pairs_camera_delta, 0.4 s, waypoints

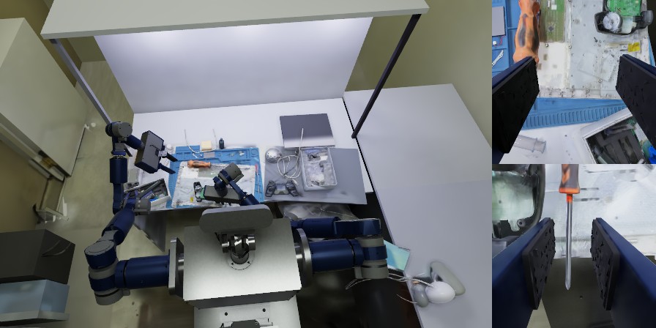R -87 172 1326, 3 35 94, 99 11 -7, 24. L -325 8 1295, 54 44 72, -3 87 -50, 54. Camera 1258, -1 -50 -86

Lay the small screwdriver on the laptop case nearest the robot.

R: position x=+3 y=+4 z=+6 rotation rx=-0.2 ry=-0.2 rz=+0.1 grip=-1 | L: position x=+0 y=+0 z=+0 rotation rx=-0.4 ry=-0.4 rz=-0.2 grip=-1
